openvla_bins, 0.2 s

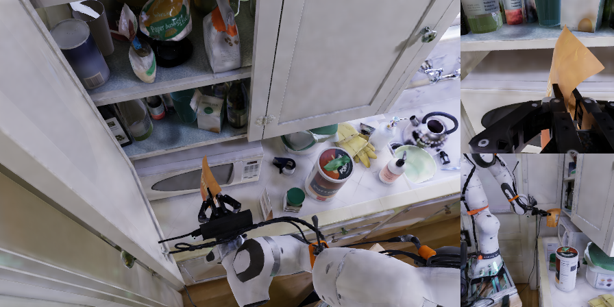R -55 115 1024, -34 -71 61, 94 -25 23, 8. Camera 1314, 0 -45 -89

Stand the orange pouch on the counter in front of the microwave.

130 138 147 128 129 129 1
